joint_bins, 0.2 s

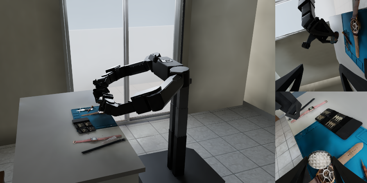R joints -61 44 69 -103 -87 2 37, 575 -55 100, 31 81 -51, 81 -50 -30, 48. L joints 86 -45 -111 87 -19 31 39, 577 81 157, 1 -100 -8, 27 8 -96, 66. Torso joints 120. Base. Camera 898 1686 805, -30 -89 -34, -95 32 0

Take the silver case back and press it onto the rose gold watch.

126 128 128 113 122 88 145 113 128 128 129 129 128 126 129 169 128 128 128 128
